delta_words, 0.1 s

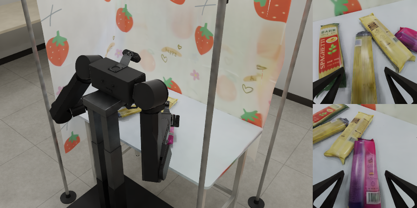R 60 1156 1508, 7 70 71, 100 0 -10, 98. L -148 1154 1700, 62 69 37, 50 1 -87, 98. Camera 1225, 0 56 83, 100 0 0

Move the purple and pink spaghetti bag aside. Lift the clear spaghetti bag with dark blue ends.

R left 1 down 3 near 2 tipaway 0 open 2 L left 1 down 6 near 3 tipnear 1 ccw 1 tipleft 1 open 2
